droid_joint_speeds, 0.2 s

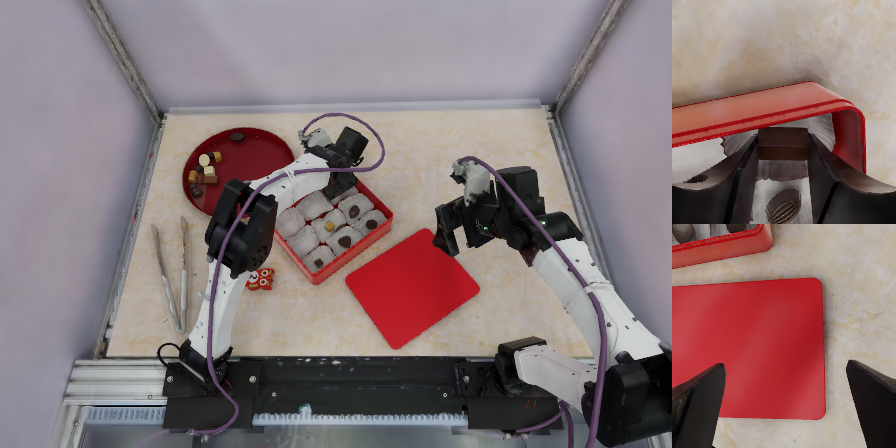R joints 13 62 51 -37 -19 -10, 266 -197 167, 53 46 -71, 54 -83 -14, 88. L joints -34 131 104 -37 -24 -60, 465 45 35, 55 11 -83, 47 -86 20, 35. Camera -158 16 959, 49 3 -87, 1 -100 -3

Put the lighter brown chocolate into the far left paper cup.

[0.00, 0.00, 0.00, 0.00, 0.00, 0.00, 0.00, -0.01, 0.02, 0.03, -0.04, 0.00, 0.01, 0.73]
